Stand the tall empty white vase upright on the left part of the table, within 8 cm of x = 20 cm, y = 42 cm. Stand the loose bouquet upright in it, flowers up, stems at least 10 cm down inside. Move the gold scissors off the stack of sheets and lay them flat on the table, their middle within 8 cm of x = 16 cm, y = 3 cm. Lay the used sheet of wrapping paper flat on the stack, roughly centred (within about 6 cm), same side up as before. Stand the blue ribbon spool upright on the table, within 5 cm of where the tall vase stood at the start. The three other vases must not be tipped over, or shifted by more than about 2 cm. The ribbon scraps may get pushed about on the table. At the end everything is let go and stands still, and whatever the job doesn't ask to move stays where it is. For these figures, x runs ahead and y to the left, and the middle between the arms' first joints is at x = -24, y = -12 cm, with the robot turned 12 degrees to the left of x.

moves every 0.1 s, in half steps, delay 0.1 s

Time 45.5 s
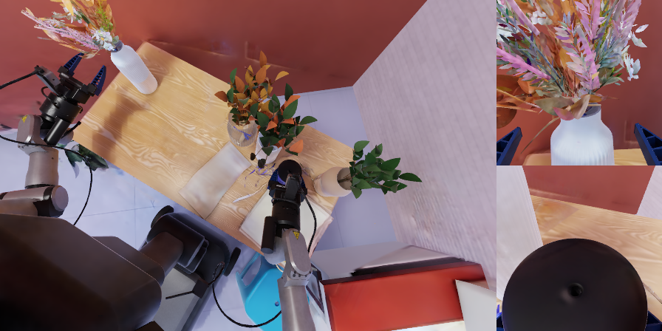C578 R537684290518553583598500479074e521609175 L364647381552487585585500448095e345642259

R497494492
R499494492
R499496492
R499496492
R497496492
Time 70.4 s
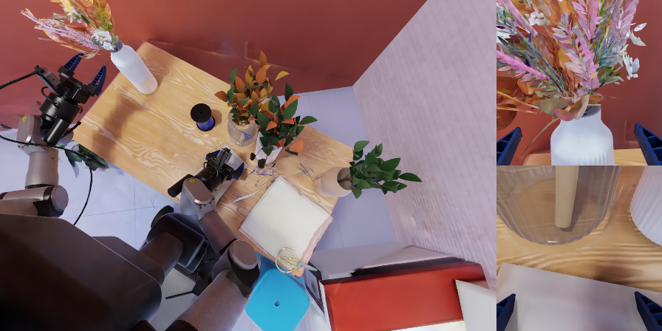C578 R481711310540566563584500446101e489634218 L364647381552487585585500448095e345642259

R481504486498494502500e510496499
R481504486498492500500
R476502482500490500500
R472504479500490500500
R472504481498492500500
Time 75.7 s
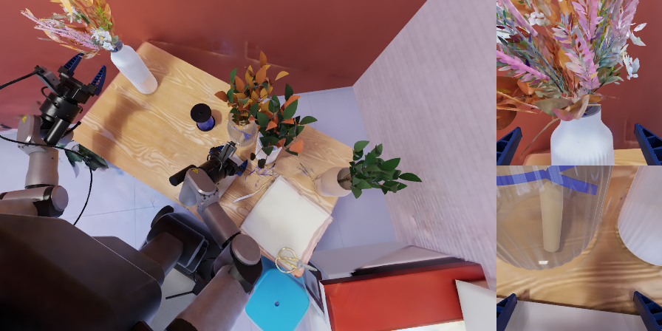C578 R486707313543569557580499440101e490631223 L364647381552487585585500448095e345642259

R501508506
R501506506
R501506506
R503508506500502500500e497492514
R503506506e499492514
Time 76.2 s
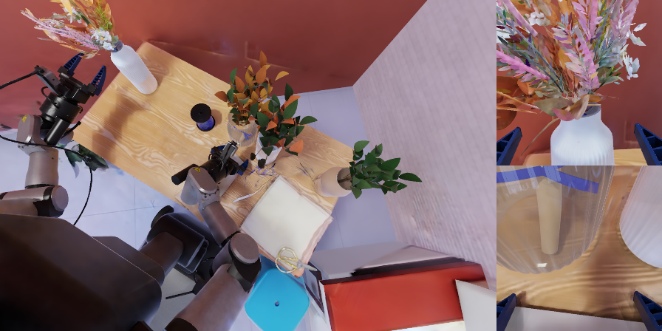C578 R487709314543570557580500440101e490631224 L364647381552487585585500448095e345642259

R499506506
R496510502
R496510500
R498506500
R496504500
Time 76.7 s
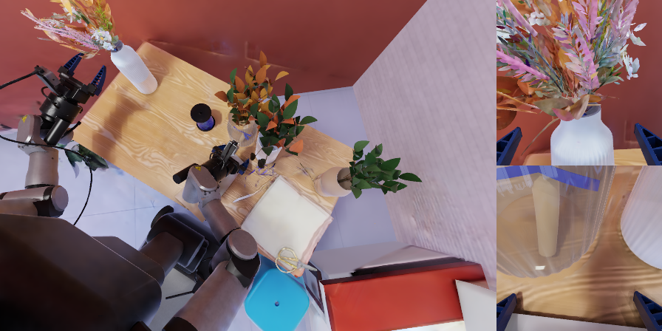C578 R488711315544569557580499439101e489630226 L364647381552487585585500448095e345642259

R496504500
R496502500
hold
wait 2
R498502500
R498504500
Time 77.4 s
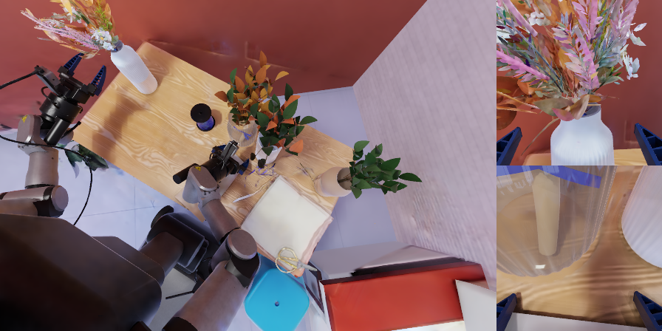C578 R488711315544569557580499440101e489630226 L364647381552487585585500448095e345642259

R500506500
R500506498
R500500500
hold
hold
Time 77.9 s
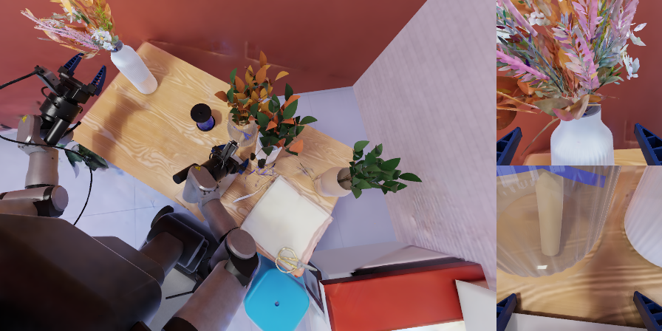C578 R487711316544569557580500440101e488630226 L364647381552487585585500448095e345642259

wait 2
R500502498
R498502496
R491504489494500505500
R486504481489500509500
R486504479489500511500
R488504481489500509500
R488504483489498509500
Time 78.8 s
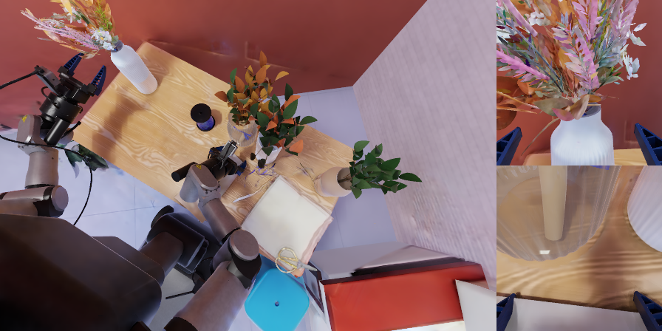C578 R484712313539575553580500440101e490630226 L364647381552487585585500448095e345642259

R488504485491498507500
R489504487493498507500
R487504487493498507500
R489504489492498505500
R489504489492498505500e509490509
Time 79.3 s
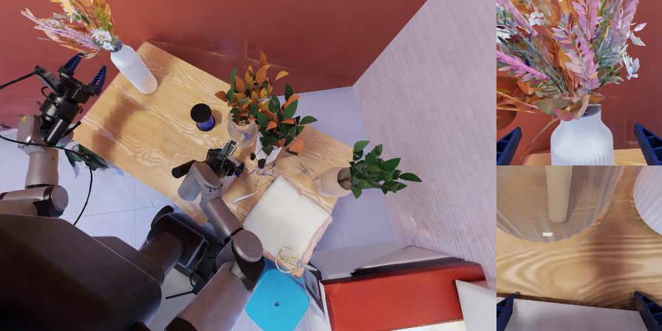C578 R482712310534581548582500442101e492629226 L364647381552487585585500448095e345642259

R489504491492498505500e509488509
R491504491494496505500
R493504493
R493504493496498502500
R489504493494498505500
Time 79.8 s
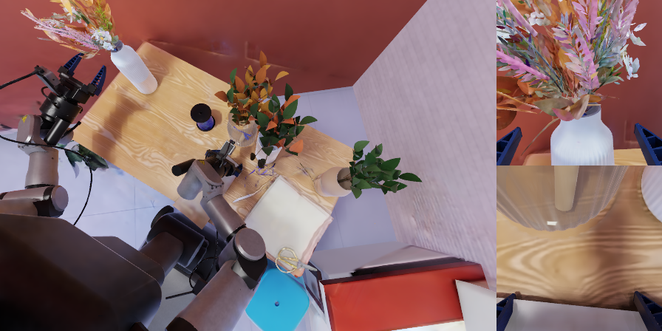C578 R479712309530584545583500444101e494627228 L364647381552487585585500448095e345642259

R489504493492498505500
R489504491494498505500
R489504491494498505500
R489504491494496505500
R493504495
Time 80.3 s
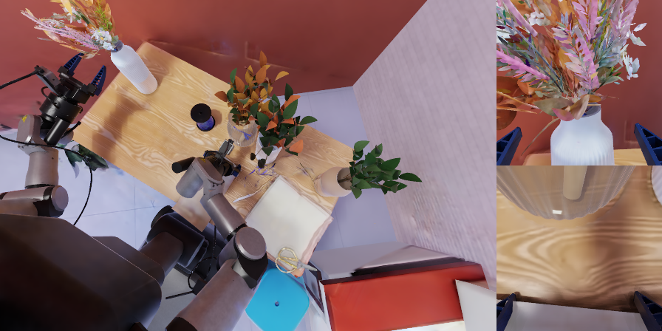C578 R477712308526587542585500447102e494626229 L364647381552487585585500448095e345642259

R493504495494498505500
R491504493492498505500
R493504495
R495504494
R496504496
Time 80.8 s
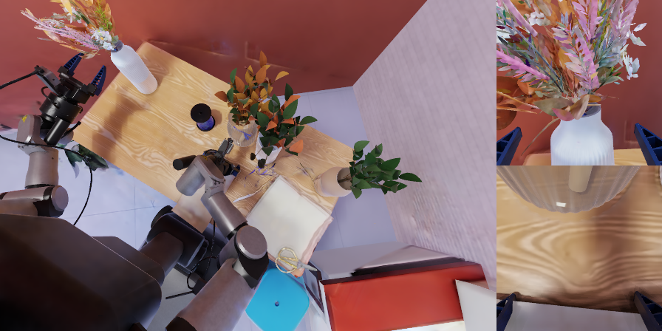C578 R476712307524589539585500448102e494625229 L364647381552487585585500448095e345642259

R496504496
R498504496
R498504496
R498504496
R498504496
R498504496
R495504492
R495504490498498502500
R490504485500496502500
R490504481500496500500
R486506475498494500500
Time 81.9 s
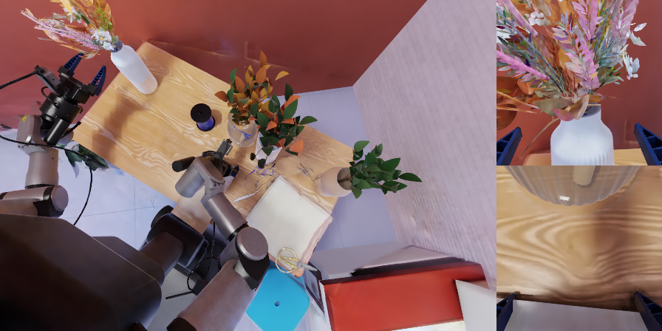C578 R474712306522589540586501450102e495626228 L364647381552487585585500448095e345642259

R485506473498492500500
R492504479
R492504481
R492506481500496500500
R492504483
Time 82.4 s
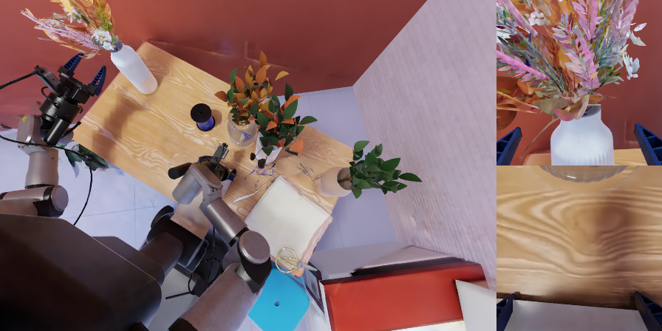C578 R471712302520589540589501454102e496626226 L364647381552487585585500448095e345642259

R497504486
R499494492
R502482496
R504454504500498500470
R507430511502498500471
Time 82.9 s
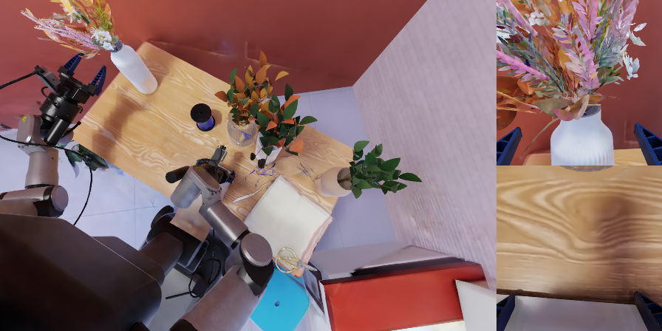C578 R470709299519590540589500455096e498626225 L364647381552487585585500448095e345642259

R508420515502500500460
R506420516502500500467
R505440514502500500480
R505460510502500500495
R505482506
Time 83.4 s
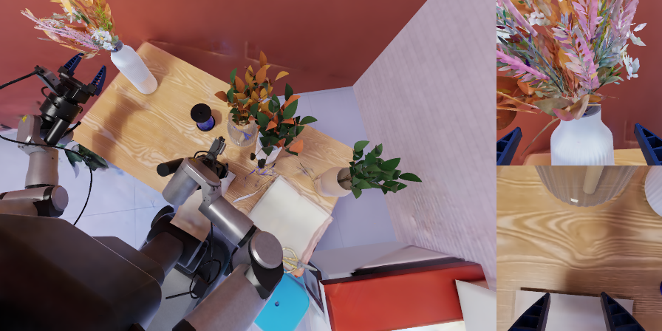C578 R471693301519590540590501456043e503621228 L364647381552487585585500448095e345642259

R505492506
R502498502
R502498502
R502498502
R502498502
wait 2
R506500499500502500500e502500498
R515504490500506500500e507498493
R528510479500512500500e517494486
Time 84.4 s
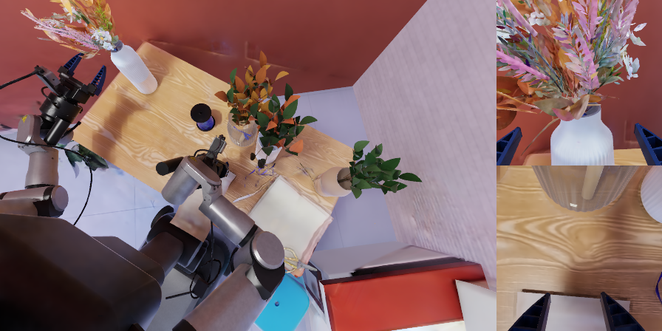C578 R472691301520589540589501455043e504620227 L364647381552487585585500448095e345642259

R541516466500518500500e524492480
R552520453498522500500e532488473
R561522442498526500500e537484468
R568522431498530500500e540480462
R573522421496534500500e544476456
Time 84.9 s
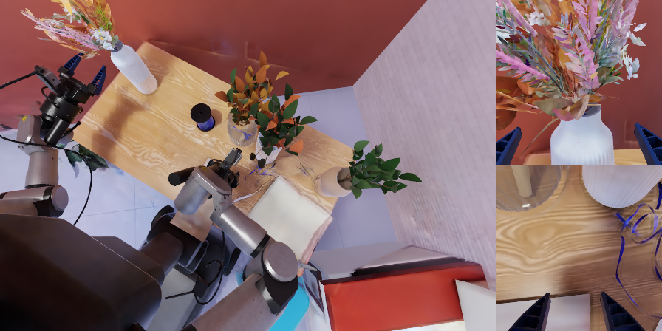C578 R485694291527589536578502437043e511616221 L364647381552487585585500448095e345642259

R577522408496538502500e545472451
R581520400498540500500e545466447
R582518390496542498500e543464444
R577512382496542500500e541460442
R574508374496544500500e538454440
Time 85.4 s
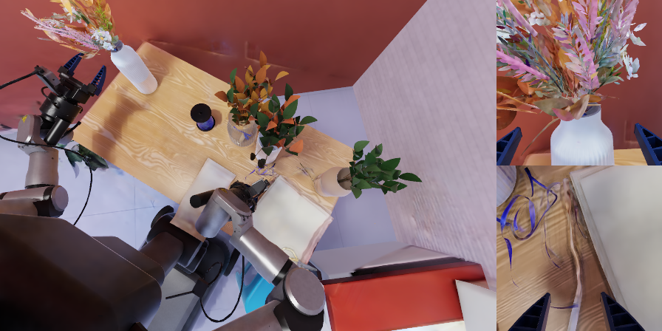C578 R505698267538590522548502413043e522608209 L364647381552487585585500448095e345642259

R572502370496546498500e533452443
R564498371496546496500e527452445
R556492372498544496500e523452446
R548488373498544496500e519450448
R541486380496542496500e513452452
